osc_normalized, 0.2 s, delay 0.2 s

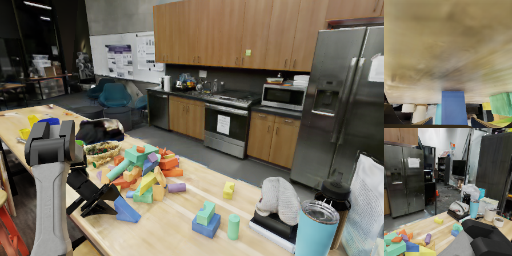R 295 121 49, 20 -68 -71, 96 29 0, 58. Camera -136 -382 556, 85 42 -33, 45 -89 1

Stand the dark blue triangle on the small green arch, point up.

[0.000, 0.000, 0.000, 0.000, 0.000, 0.000, 0.07]
